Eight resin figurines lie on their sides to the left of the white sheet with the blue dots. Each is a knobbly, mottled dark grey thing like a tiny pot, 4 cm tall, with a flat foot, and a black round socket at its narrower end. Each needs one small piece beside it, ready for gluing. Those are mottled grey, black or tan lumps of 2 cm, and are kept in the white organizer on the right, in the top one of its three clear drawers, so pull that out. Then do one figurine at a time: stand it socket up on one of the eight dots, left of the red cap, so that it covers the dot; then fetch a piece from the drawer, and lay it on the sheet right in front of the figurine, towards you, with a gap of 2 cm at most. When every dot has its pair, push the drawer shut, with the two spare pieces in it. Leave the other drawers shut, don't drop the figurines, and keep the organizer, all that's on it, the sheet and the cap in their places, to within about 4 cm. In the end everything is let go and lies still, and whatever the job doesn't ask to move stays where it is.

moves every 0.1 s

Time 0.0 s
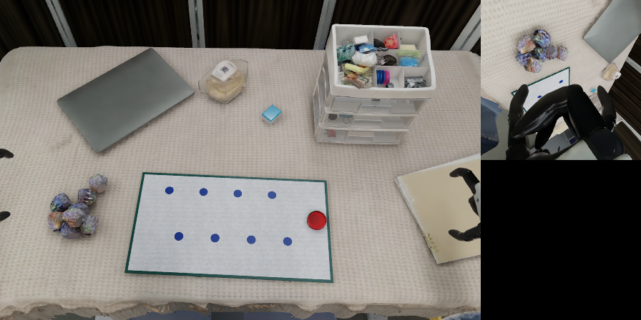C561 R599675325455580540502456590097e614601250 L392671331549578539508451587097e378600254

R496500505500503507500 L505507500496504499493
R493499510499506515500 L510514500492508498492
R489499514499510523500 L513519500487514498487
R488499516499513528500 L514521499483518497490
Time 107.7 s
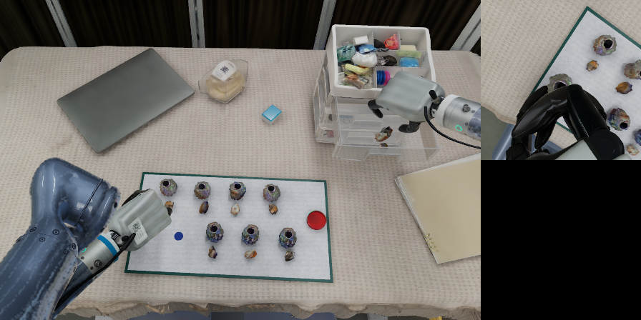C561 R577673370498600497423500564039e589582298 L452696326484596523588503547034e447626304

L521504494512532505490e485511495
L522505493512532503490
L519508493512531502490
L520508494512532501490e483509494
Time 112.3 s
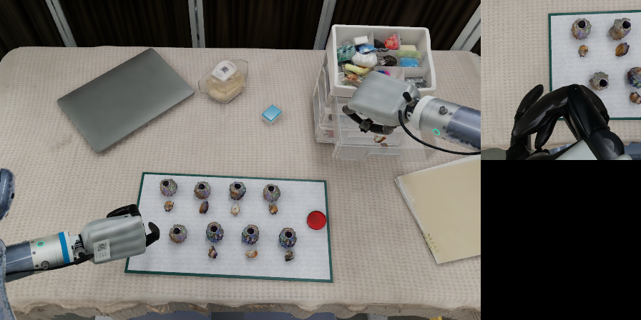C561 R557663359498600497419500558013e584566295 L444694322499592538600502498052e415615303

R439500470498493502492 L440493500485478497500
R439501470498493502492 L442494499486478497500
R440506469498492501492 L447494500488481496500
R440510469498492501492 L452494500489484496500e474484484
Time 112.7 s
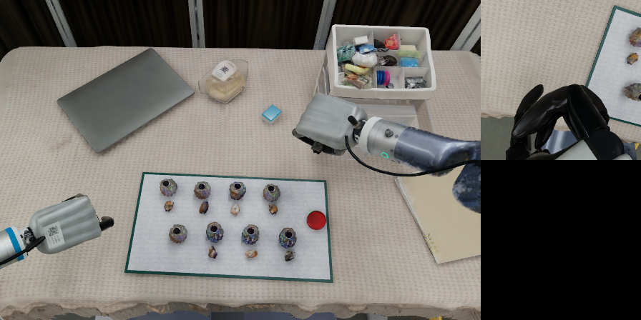C561 R533665348498600496413501549013e578564297 L422692322497599517596499527052e403609298

R440516469498492502492 L460495500494490498500e477487483
R440520469498492502492 L466496500498495500500
R442526468497493502492 L482499499
R442528468497493502492e474533522 L495499500
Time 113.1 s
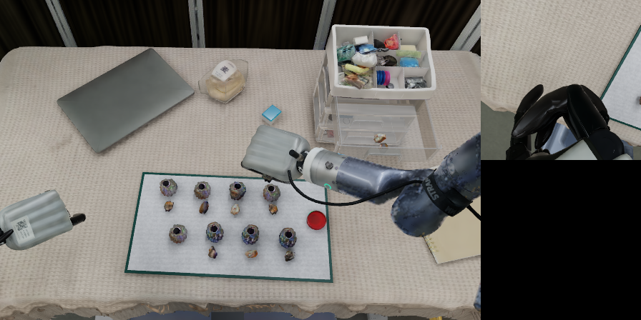C561 R513672338498600495408500540013e571570304 L411691322496599513594499533052e397606293

R443530469497492502492e470536520
R443530469497492502492
R444530470498492501492
R444530469498492501492
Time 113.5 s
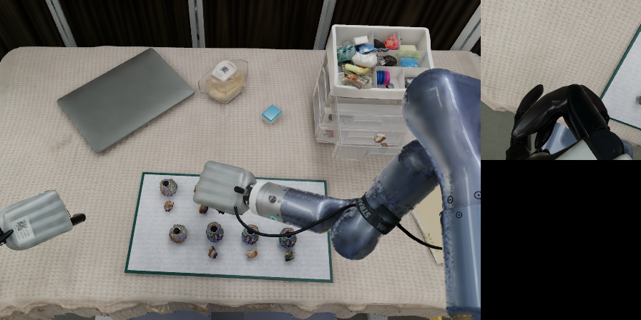C561 R488685325498600492404500528013e555586311 L411691322496599513594499534052e397606293

R446532470498492501492 Le496496497
R448535471498492501492 Le495496496
R459539477498494500492
R469541482498496500492
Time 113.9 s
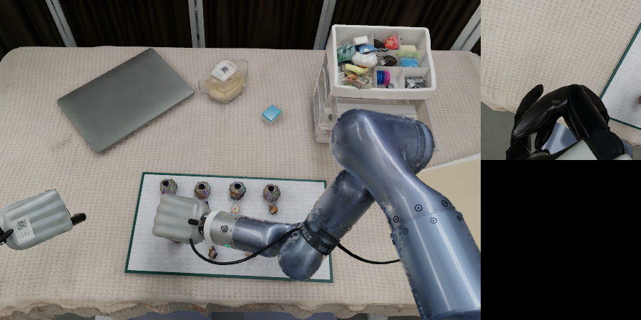C561 R470700316498600490402500519013e541601310 L411691322497599513594499533052e396605292

R484537489
R493533493
R499519498
R500507498
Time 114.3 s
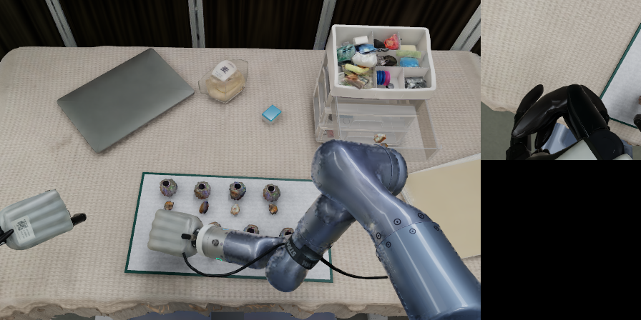C561 R467710314498599489402500518013e537611308 L411691322497599513594499533052e396605292

hold
hold
R499508500
R499515500
R501515498
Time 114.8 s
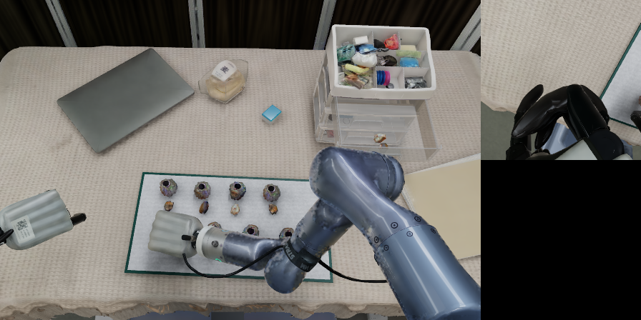C561 R467713314498599489402500518013e537614307 L411691322497599513594499533052e396605292

R501512498
R500506499500500500529
R500502499500500500529
R500500500500500500517
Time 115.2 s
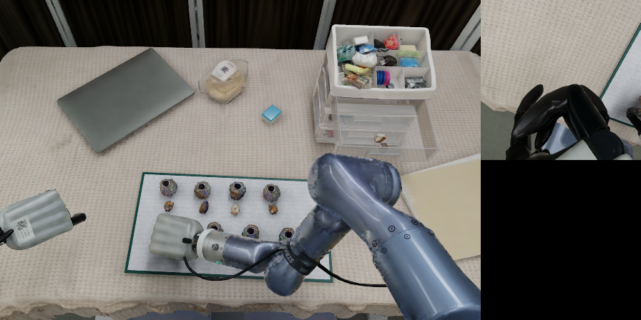C561 R467715314498599489402500518030e537616306 L411691322497599513594499533052e396605292

R500500500500500500505
R500485500
R500471500
R500452503501504504506
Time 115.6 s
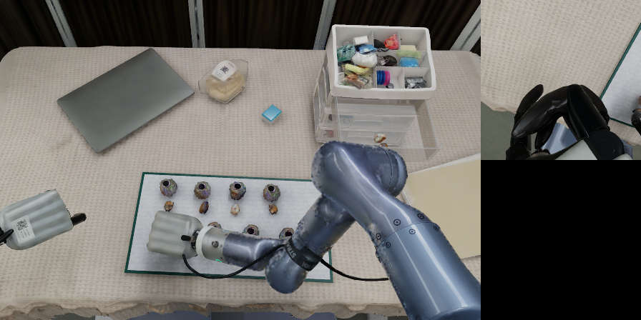C561 R467708313497599489402499518032e539611308 L411691322497599513594499533052e396605292

R503442503500508507506
R525452506499513512511e541489507
R548467510500516516510e561511501
R565485511500519516513
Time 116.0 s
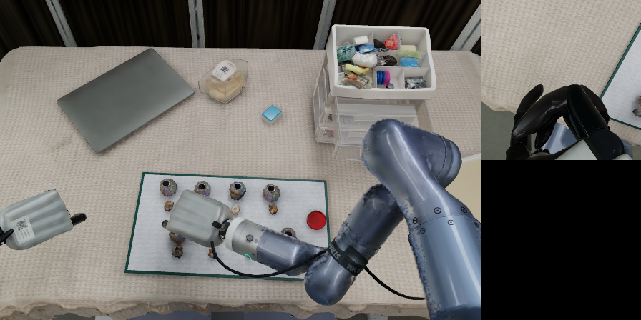C561 R476691315481598491407485533041e552607311 L411691322497599513594499533052e396605292

R566492510501519515510
R567496510501519514513
R568496510502518513510
R569496511502518510513
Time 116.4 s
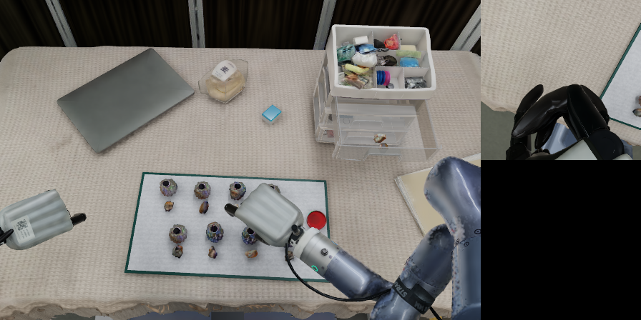C561 R506688319457590502426464557056e577618301 L411691322497599513594499533052e396605292

R569496511502518508510
R569496511501518507513
R570496511500518505510
R570495511499517503510e535491473
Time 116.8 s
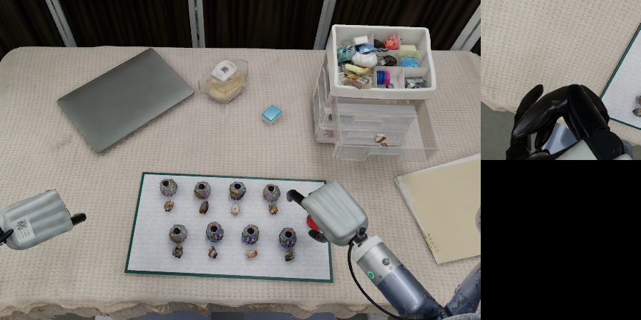C561 R533686323450586514447457573069e592619290 L411691322497599513594499533052e396605292

R570495511498517503507e532486474
R571496512496518502505
R570495513495518501500
R565495517495517501500
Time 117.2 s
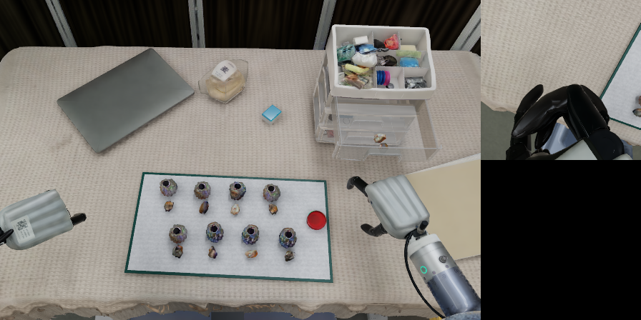C561 R560685328450584520468461586072e601612283 L411691322497599513594499533052e396605292

R559497519495515501500
R542500525496512500500
R528501530497509499500
R511500520499504500500
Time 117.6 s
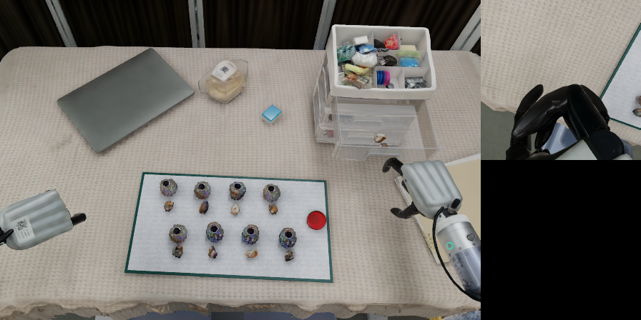C561 R576685337453585523483466592072e603605283 L411691322497599513594499533052e396605292

R505499507
hold
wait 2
R500500507
R500500513
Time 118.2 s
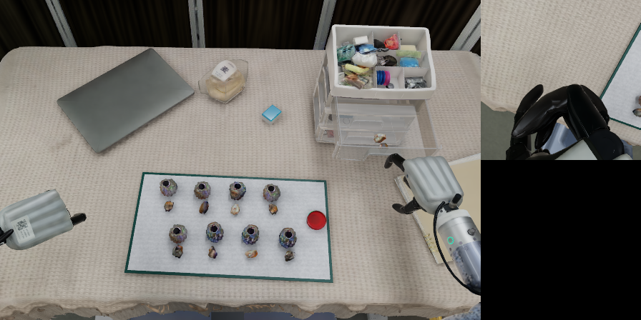C561 R576685340453585523483466592072e602605284 L411691322497599513594499533052e396605292

R500499525
R500499532
R501498540
R501498544
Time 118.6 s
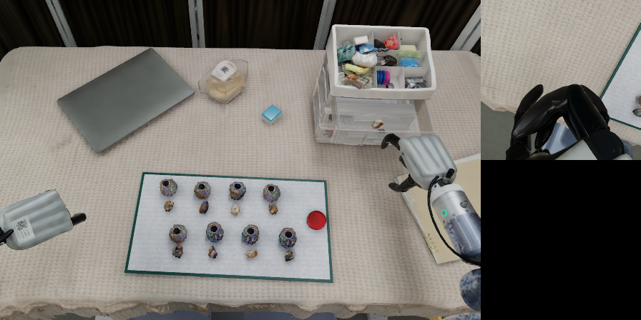C561 R577685353453585523483466593072e599603289 L411691322497599513594499533052e396605292

R500498544
R499499540
R499499533
R499499528
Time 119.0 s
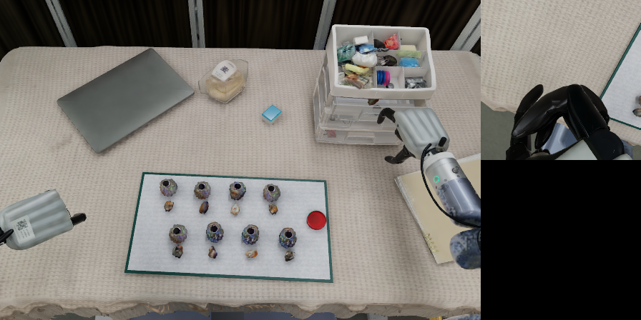C561 R577685367453585523483466592072e595603293 L411691322497599513594499533052e396605292

R499499520
R499499515
R501498496
R503496479
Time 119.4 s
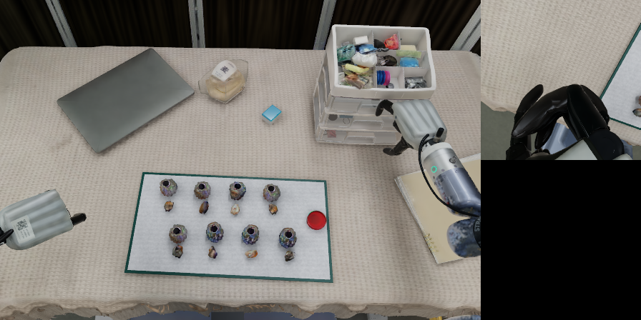C561 R577684369453585523483465592072e595603294 L411691322497599513594499533052e396605292

R506496468
R508494465
R507495471
R506496477
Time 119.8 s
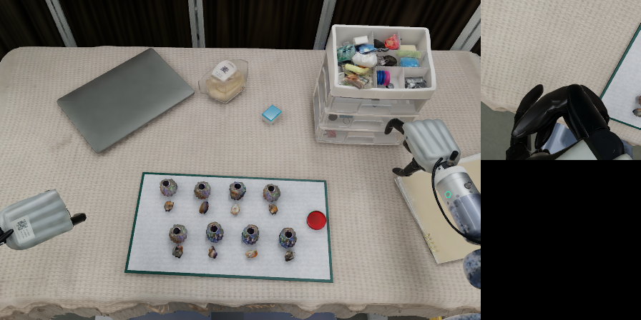C561 R579683358453585523483466592072e599601290 L411691322497599513594499533052e396605292

R503497488
R501499496
hold
hold
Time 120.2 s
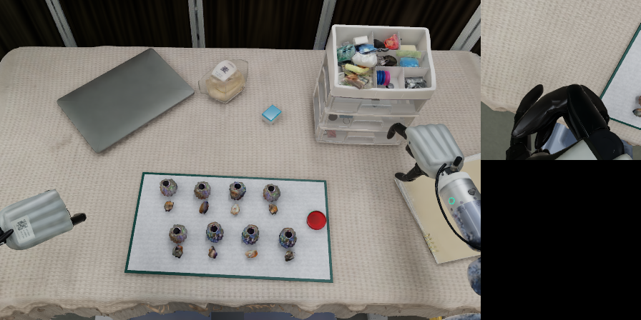C561 R580682355453585523483466592072e600600289 L411691322497599513594499533052e396605292

hold
hold
hold
hold
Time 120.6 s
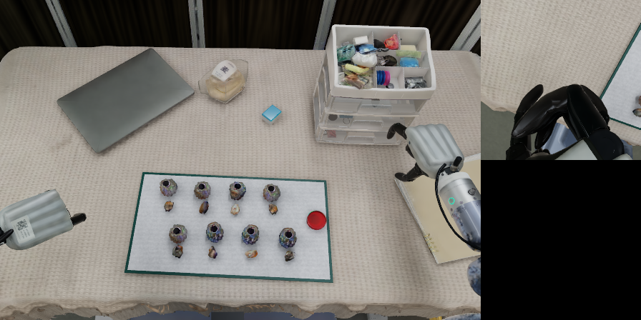C561 R580682355453585523483466592072e600600289 L411691322497599513594499533052e396605292

hold
hold
hold
hold
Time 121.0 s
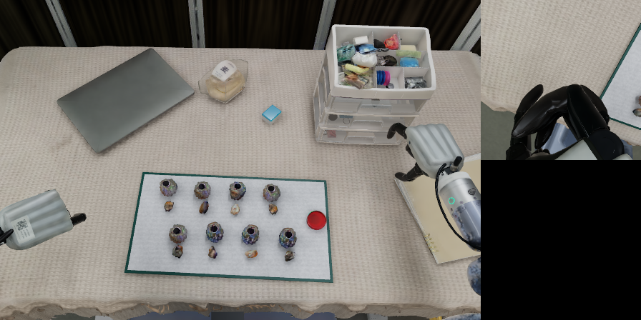C561 R580682355453585523483466592072e600600289 L411691322497599513594499533052e396605292

hold
hold
hold
hold
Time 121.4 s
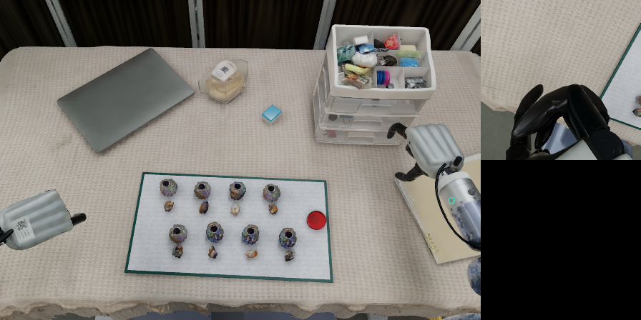C561 R580682355453585523483466592072e600600289 L411691322497599513594499533052e396605292

done
